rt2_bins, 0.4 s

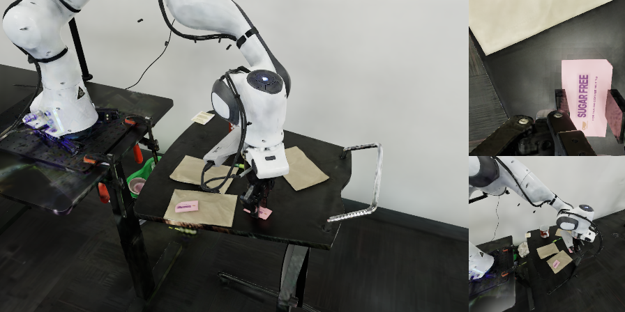R 665 -160 21, 0 0 -100, 20 98 0, 33. Camera 837 -791 705, -27 73 -63, 94 35 0

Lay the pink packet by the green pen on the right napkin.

0 72 112 124 128 128 139 255
